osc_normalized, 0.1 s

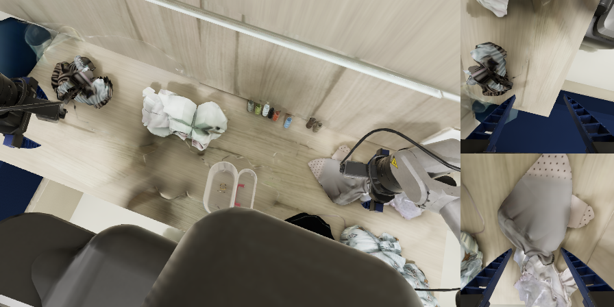R 394 -290 24, 1 1 -100, 99 14 1, 102. L 203 561 168, 0 0 -100, -96 -28 1, 101. Camera 120 20 906, 24 9 -97, 36 -93 0

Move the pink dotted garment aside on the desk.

[0.005, 0.002, 0.009, -0.001, -0.006, 0.000, -0.20, 0.000, 0.000, 0.000, 0.000, 0.000, 0.000, -0.99]
